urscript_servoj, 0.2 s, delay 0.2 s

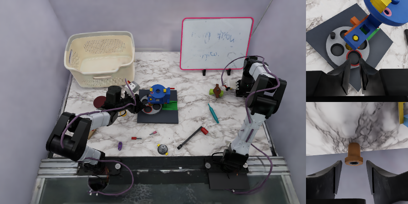R joints -18 124 95 -58 15 -100, 380 -513 49, -5 -26 -96, 99 -16 0, 53. L joints -21 84 28 28 34 -5, 300 96 89, 49 -78 -39, -71 -62 34, 20. Camera -168 55 940, 49 -1 -87, -1 -100 1
servoj([-0.3075, 2.1632, 1.6495, -1.0059, 0.2704, -1.7381]) # right
rq_move(108) # right
servoj([-0.3689, 1.4622, 0.4923, 0.4898, 0.5996, -0.0890]) # left
rq_move(200) # left

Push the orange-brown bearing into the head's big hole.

servoj([-0.3086, 2.1632, 1.6491, -1.0058, 0.2700, -1.7377]) # right
rq_move(222) # right
rq_move(201) # left
